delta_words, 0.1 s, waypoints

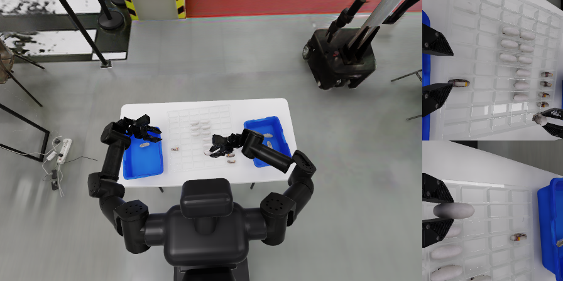R 2 1215 399, -59 80 -4, -7 0 100, 22. L -312 1174 493, 60 80 8, 17 -4 -98, 40. Camera 1328, 0 93 37, 100 0 0

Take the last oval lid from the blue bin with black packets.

R left 6 down 4 away 1 tipaway 1 ccw 1 tipright 6 close 22 L left 35 down 4 away 4 tipnear 1 ccw 1 tipleft 6 open 1
